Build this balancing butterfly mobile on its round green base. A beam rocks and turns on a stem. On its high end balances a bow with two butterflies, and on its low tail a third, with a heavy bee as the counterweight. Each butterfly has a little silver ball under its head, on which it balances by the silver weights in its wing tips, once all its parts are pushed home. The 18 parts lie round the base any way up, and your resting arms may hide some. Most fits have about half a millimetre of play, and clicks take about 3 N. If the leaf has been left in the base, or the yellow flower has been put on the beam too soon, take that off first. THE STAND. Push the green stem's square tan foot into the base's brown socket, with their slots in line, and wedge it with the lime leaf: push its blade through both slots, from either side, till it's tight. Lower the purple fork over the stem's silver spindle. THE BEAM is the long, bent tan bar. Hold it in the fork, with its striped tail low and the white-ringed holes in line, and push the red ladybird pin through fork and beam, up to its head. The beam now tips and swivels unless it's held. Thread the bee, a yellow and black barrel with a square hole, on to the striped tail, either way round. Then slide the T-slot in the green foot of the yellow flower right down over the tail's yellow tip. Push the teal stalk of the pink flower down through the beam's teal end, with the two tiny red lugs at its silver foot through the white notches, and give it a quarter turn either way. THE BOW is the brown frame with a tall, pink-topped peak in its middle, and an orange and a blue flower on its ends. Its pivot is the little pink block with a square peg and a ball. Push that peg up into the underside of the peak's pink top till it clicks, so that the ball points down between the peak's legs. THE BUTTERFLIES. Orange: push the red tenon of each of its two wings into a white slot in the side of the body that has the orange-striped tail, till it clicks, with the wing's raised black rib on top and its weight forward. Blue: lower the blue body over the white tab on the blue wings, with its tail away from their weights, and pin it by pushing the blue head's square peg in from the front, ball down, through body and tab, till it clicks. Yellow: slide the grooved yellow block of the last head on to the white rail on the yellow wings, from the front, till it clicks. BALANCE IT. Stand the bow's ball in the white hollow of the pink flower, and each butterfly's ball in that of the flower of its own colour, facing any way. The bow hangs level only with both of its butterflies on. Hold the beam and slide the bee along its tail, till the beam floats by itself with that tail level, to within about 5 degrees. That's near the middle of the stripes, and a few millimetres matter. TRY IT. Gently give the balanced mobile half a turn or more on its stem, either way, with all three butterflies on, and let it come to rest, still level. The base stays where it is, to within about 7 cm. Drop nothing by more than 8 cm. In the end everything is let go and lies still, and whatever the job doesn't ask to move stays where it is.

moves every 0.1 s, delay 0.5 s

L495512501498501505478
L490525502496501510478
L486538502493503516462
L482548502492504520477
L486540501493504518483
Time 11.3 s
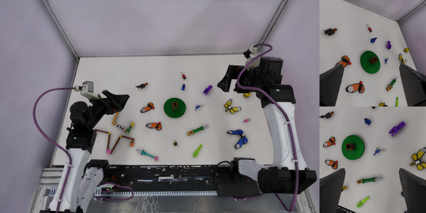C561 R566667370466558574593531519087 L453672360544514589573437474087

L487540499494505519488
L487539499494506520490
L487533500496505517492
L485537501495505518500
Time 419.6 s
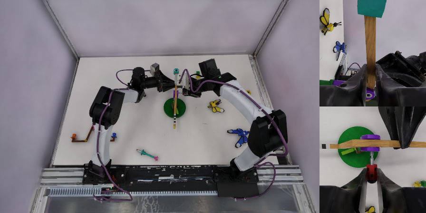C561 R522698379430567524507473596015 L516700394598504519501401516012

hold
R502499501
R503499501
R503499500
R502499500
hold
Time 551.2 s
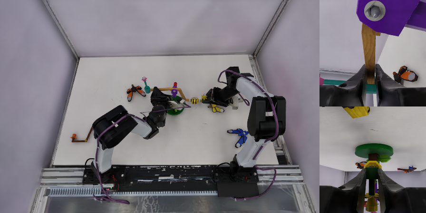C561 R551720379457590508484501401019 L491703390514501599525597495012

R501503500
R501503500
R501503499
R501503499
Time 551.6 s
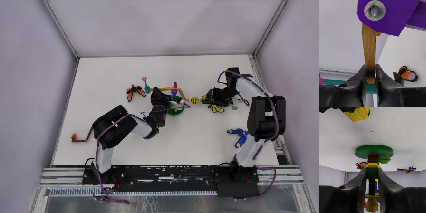C561 R551721379456590508484501401019 L491703390514501599525597496012

R501502499
R501502499
R501502499
R501502499
R501502499
hold
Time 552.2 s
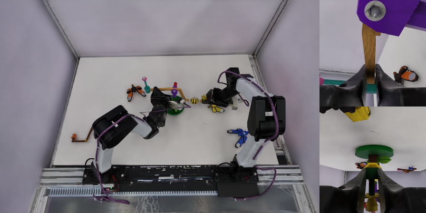C561 R551721379456589509484502401019 L491703390513501599524597496012

R500500499
hold
R500500499499500500528
R500500499499500500528
R500499499499500500526
R499496500
R499493501
R498493501
R499493502
R499493502
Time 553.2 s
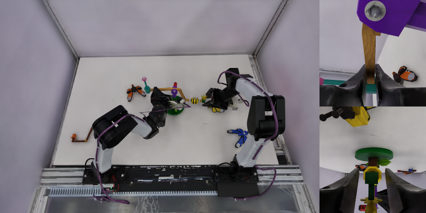C561 R552723379458590507484500401045 L491703390513501599526597495012

R499493502
R499493503
R499493503
R499493503
R499493503
R499494503
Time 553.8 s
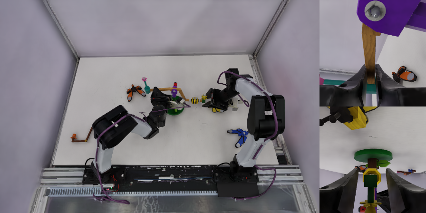C561 R552723378458590507484500401045 L491703390513501599526596495012

R499494503
R499495502
R499496502
R499498501
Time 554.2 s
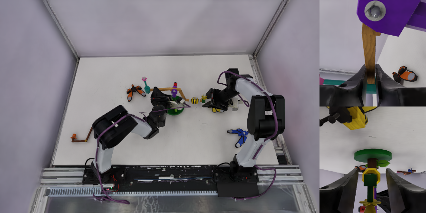C561 R552723379457590507484500401045 L491703390513501599525597495012

hold
hold
hold
R507488498
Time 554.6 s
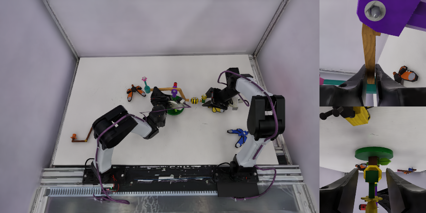C561 R552721379457590508484501401045 L491703390513501599525597496012

R513474497 L500499500
R512475497
R520481497500495495500 L499498500500500502490
R524492494498490491500 L499496501500500504490
R530508496496484485500 L498492501501500509490
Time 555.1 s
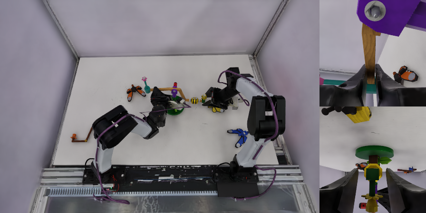C561 R552721379457590508484502401045 L491703390513501599525597496012

R536523498495482480500 L498488501502500515490
R535538497493480478500 L499485500502501518490
R533543494491481478500 L499485500502501519490
R530537494492484480500 L500486501501501518490
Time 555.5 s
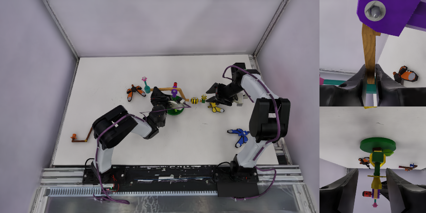C561 R556711380457590510486505401045 L491703390513501599524597496012

R523532495494488484500 L500487501501501517490
R516530496495492488500 L501488501501501515490
R511530496495494491500 L501489501501501514490
R508531496495496493500 L501490501501501513490
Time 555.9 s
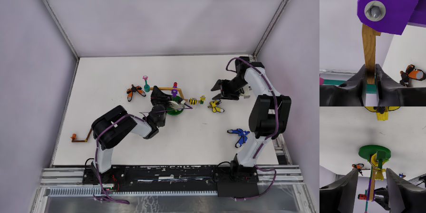C561 R565714383472596505505507400045 L491700390514500599511599498012

R506530496495497494500 L501492501500501511490
R506527496495498495500 L502491501500500512490
R505526495494498496500 L502490501500500513490
R505526494494499496500 L503488501501501515490
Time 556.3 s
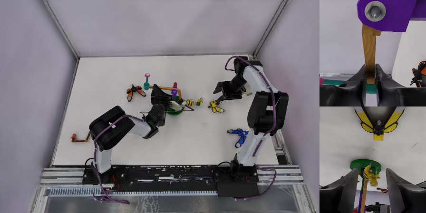C561 R568717382479598504512506401045 L491697390514500599500600500012

R505526494494499496500 L502490501501501513490
R505525494494499496500 L502493501500500510490
R504522494494499496500 L502495501500500507490
R503514496496499497500 L501497500499500506490
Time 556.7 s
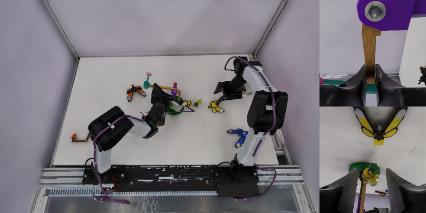C561 R569718383480598504514507401045 L491696390514500599492600501012

R501505498 L501497500499500505490
L500497500499500505490
R499498500 L500498501499500504490
R498497500
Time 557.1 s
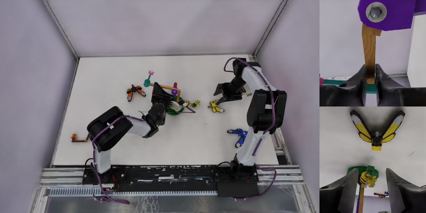C561 R570724382483598499515501401045 L492694390515500599485599502012

R498497500
R498497500
R498497500
R499497500
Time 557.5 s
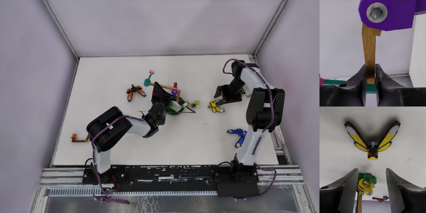C561 R570725381484599498515500401045 L492693390515501599483598502012

R499497500
R500497500
R500497501
R500497501
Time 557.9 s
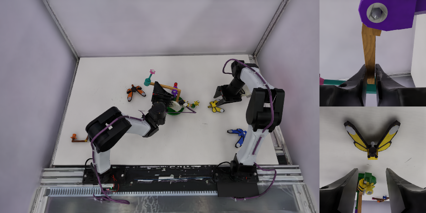C561 R570725381484599498515500401045 L492693391516501599481598502012

R500497501
R500497501
R500498501
R500498502
R500498501
R500498501
R500498501
R500498501
R500498501
R500498501
R499506500500500500494
R498513500500500500494
R497518499500500501495
R497520498
R497520497
R497519499
R496519499
R496520498
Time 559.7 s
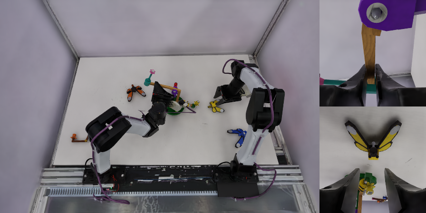C561 R570727381484599499515501401040 L492693391516501599481598502012

R496521497
R496522496496501501500
R497520496496501501500
R497518496496501501500
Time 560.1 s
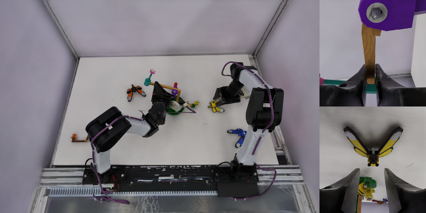C561 R570729382484599500516502401040 L492693391516501599481598502012

R498518495496501501500
R498518494495501501500
R498517494495501501500
R498516495495501501500
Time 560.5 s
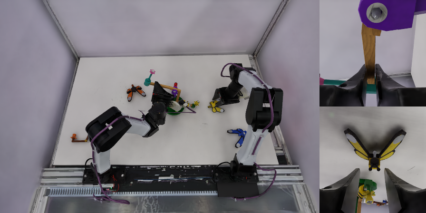C561 R569730382484599501516504401040 L492693391516501599481598502012

R498515495495501501500
R498513495496501501500
R498507497
R498501499
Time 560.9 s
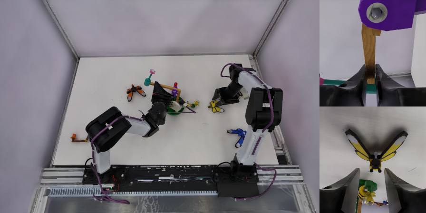C561 R569731382484599501516504401040 L492693391516501599481598502012

R499498502
R499498502
R499498501
R500498501
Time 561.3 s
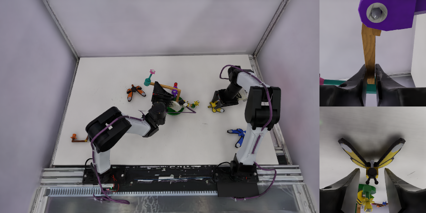C561 R569735380484599497516500401040 L492693391516501599481598502012

R500498501
R500498501
R500498501
R500498501
R500498501
R500498501
R500498501
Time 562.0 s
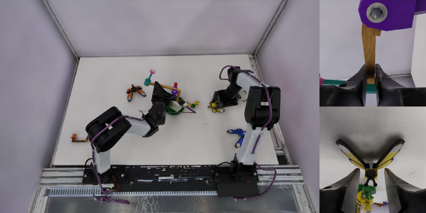C561 R569735381483599497515500401040 L492693391516501599481598502012

R500498501
R500498501
R500498501
R500498502
R500498502500500499460
R500498502500500499460
R501498502501500500472
R501500500500500500483
R502501499500500500483
R502501499500500500483
R502501499
hold
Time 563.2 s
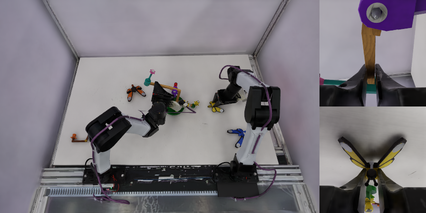C561 R568734381484599498516501401017 L492693391516501599481598502012

R502501499
hold
hold
hold
hold
R500501498
R499501498
hold
R500501498
hold
R500501498
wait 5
R501487499
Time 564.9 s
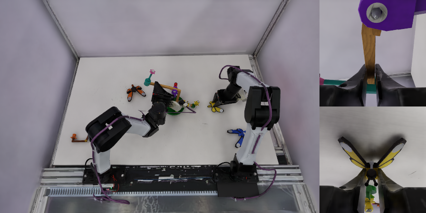C561 R568735381484599498516500401017 L492693391516501599481598502012

R501474498
R505460485
R508446473
R507436462503500500490
R505436452
R488446452498499501490
R472455457496498501490
R460472478496498502490
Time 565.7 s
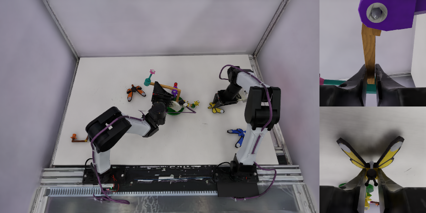C561 R569730378483599496516499401017 L492693391516501599481598502012

R453485495496499502490
R455493510497501502490
R459498524499503502490
R461504531499504501490
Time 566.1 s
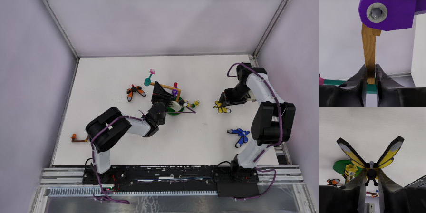C561 R567710365484599501518504402017 L492693391516501599481598502012

R462508532499504501490
R466509531500504501490
R471508529501504501490
R476507527502504502490
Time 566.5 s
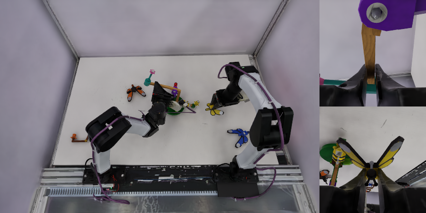C561 R555708365483599498522502402017 L492693391516501599481598502012

R480506525502504502490
R483504521502503502490
R487505517502502501490
R489505514
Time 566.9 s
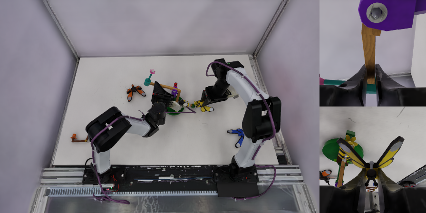C561 R545712372484599495522499402017 L492693391516501599481598502012

R491507512
R492508511
R492510510
R493512509
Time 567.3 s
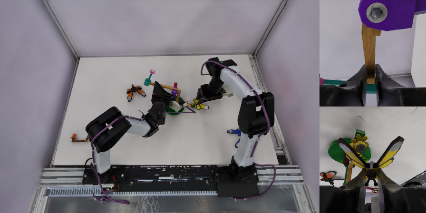C561 R542714375483599496520499402017 L492693391516501599481598502012

R493512507
R494511504
R494509502
R495508502
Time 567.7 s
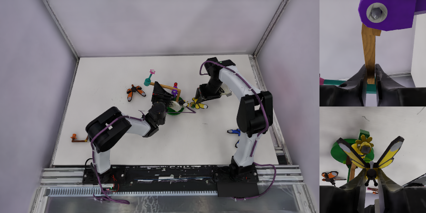C561 R542715377483599497520501402017 L492693391516501599481598502012

R495507502
R495507502
R495507501
R497504501
